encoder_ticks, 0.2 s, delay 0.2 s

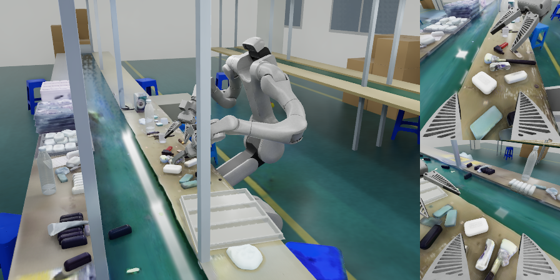R joints -96 -35 13 -163 47 -79 -1, 244 -110 135, 63 42 -66, 59 -81 5, 119. L joints 75 60 3 -122 -24 30 -63, 261 101 110, 13 -75 -65, -99 -17 -1, 119. Base. Camera 795 1682 812, -36 -87 -34, -92 39 0
955,1654,2200,189,2585,1145,2034,119,2904,2733,2086,658,1775,2393,1329,119,0,0,2048

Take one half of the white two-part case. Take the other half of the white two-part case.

1231,1473,1959,363,2828,1163,1910,119,2437,2673,2569,904,1867,2220,1172,119,0,0,2048
